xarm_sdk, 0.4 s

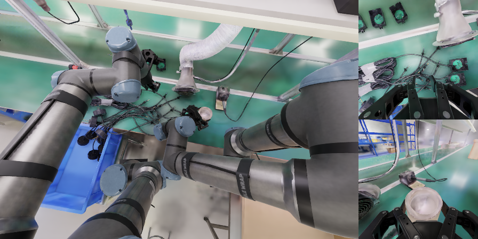R 317 -165 113, 43 -78 -46, -87 -49 1, 82. L 423 133 215, 12 -6 -99, -41 -91 0, 40. Camera 72 2 769, 31 -2 -95, -3 -100 2
right.set_servo_cartesian([317.4, -165.0, 112.7, 179.3, -62.9, -60.1])
right.set_gripper_position(798)
left.set_servo_cartesian([423.0, 133.1, 215.3, -180.0, -7.8, -24.1])
left.set_gripper_position(389)

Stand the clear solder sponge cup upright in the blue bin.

right.set_servo_cartesian([369.8, -65.1, 126.7, 179.2, -63.3, -26.6])
right.set_gripper_position(406)
left.set_servo_cartesian([423.0, 133.2, 215.4, -180.0, -7.8, -24.2])
